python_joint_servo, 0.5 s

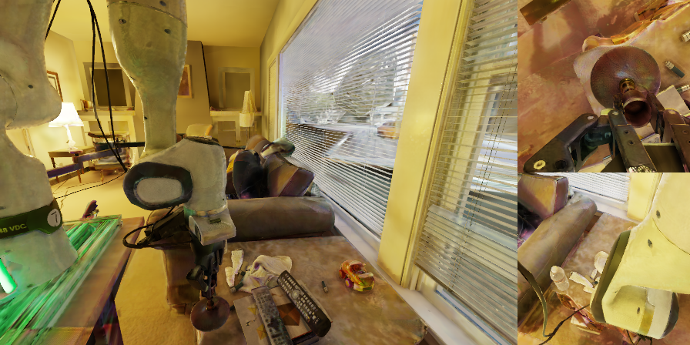R joints -10 25 -3 -158 -14 183 33, 346 -52 186, -1 1 -100, 49 87 0, 28. Camera 346 -469 579, 26 93 -27, 96 -26 2
arm.servo_j([-0.171, 0.444, -0.045, -2.760, -0.252, 3.197, 0.569])
arm.gripper.move(0.028)

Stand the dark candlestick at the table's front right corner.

arm.servo_j([-0.152, 0.733, -0.091, -2.607, -0.247, 3.344, 0.559])
arm.gripper.move(0.000)
